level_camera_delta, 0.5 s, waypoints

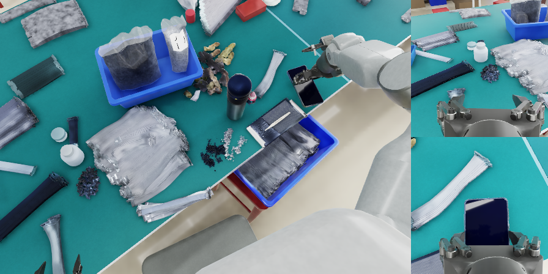R 375 988 660, -10 95 29, 95 0 32, 81. L -380 870 22, -15 58 80, 98 -2 19, 89. Camera 1051, 0 92 40, 100 0 0

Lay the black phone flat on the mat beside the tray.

R530527549503523500459
